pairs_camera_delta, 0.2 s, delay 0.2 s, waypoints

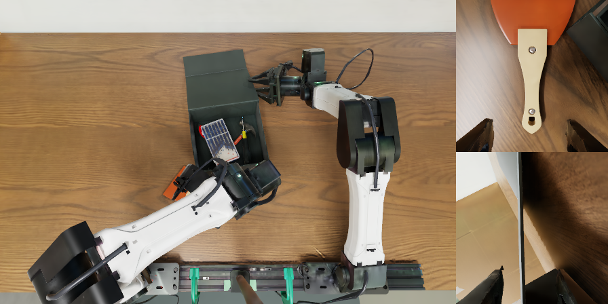R 76 -200 859, -93 -9 34, 18 71 68, 37. L -40 118 684, -26 16 95, 55 -79 28, 45. Camera 789, 0 -33 -94

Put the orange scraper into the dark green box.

R: position x=-2 y=-2 z=+0 rotation rx=+0.2 ry=-0.1 rz=-0.1 grip=-1 | L: position x=-1 y=+1 z=+2 rotation rx=+0.0 ry=+0.2 rz=+0.1 grip=+1
